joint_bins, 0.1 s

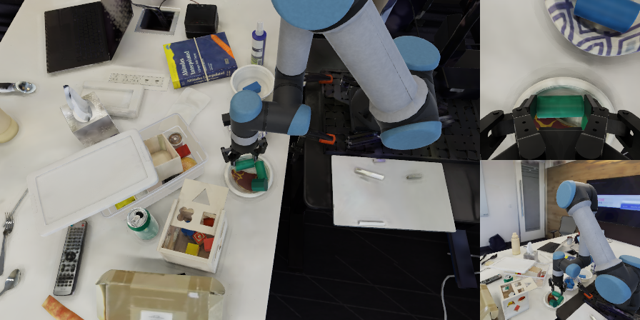R joints -184 -50 141 -182 -90 67, 371 110 35, 0 0 -100, -94 -33 0, 57. Camera 353 583 964, 3 -45 -89, -100 -7 0

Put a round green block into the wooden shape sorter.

128 128 128 128 128 128 52
